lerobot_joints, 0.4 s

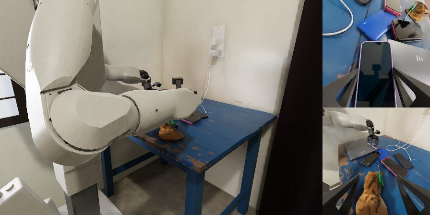R joints 34 -42 -8 118 -26 -6 45, 391 -237 151, 50 81 -32, 85 -53 0, 88. L joints 32 31 -39 -66 -1 22 79, 603 160 27, -14 -66 -74, -94 -14 30, 82. Camera -229 -824 411, 64 70 -31, 74 -68 0
{"right_j1.pos": 34.0, "right_j2.pos": -42.0, "right_j3.pos": -8.4, "right_j4.pos": 117.9, "right_j5.pos": -25.9, "right_j6.pos": -6.1, "right_j7.pos": 44.6, "right_grip.pos": 98, "left_j1.pos": 31.8, "left_j2.pos": 30.9, "left_j3.pos": -38.7, "left_j4.pos": -66.4, "left_j5.pos": -0.9, "left_j6.pos": 22.4, "left_j7.pos": 79.3, "left_grip.pos": 91}

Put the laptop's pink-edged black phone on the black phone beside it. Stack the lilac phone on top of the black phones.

{"right_j1.pos": 34.0, "right_j2.pos": -42.0, "right_j3.pos": -8.5, "right_j4.pos": 117.7, "right_j5.pos": -25.7, "right_j6.pos": -5.9, "right_j7.pos": 44.5, "right_grip.pos": 100, "left_j1.pos": 34.6, "left_j2.pos": 29.4, "left_j3.pos": -40.3, "left_j4.pos": -67.1, "left_j5.pos": -2.2, "left_j6.pos": 21.8, "left_j7.pos": 82.1, "left_grip.pos": 46}
